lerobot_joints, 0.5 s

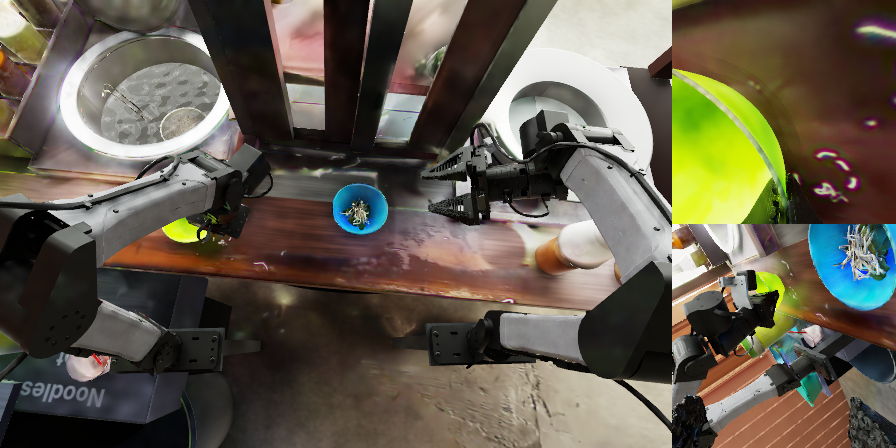R joints -7 85 61 -71 -64 21, 250 -185 198, 8 90 -44, -49 -35 -80, 72. L joints -31 98 57 -55 -22 -16, 251 232 42, 10 37 -92, -27 -88 -39, 5. Camera 7 -2 730, 33 -3 -94, -2 -100 2
{"right_j1.pos": -7.2, "right_j2.pos": 85.0, "right_j3.pos": 61.0, "right_j4.pos": -71.0, "right_j5.pos": -63.9, "right_j6.pos": 21.3, "right_grip.pos": 77, "left_j1.pos": -31.0, "left_j2.pos": 98.1, "left_j3.pos": 57.0, "left_j4.pos": -55.3, "left_j5.pos": -22.0, "left_j6.pos": -15.8, "left_grip.pos": 5}

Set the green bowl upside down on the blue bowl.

{"right_j1.pos": -7.2, "right_j2.pos": 85.0, "right_j3.pos": 61.0, "right_j4.pos": -71.0, "right_j5.pos": -63.9, "right_j6.pos": 21.3, "right_grip.pos": 76, "left_j1.pos": -35.3, "left_j2.pos": 84.2, "left_j3.pos": 58.7, "left_j4.pos": -56.6, "left_j5.pos": -15.1, "left_j6.pos": -20.1, "left_grip.pos": 0}
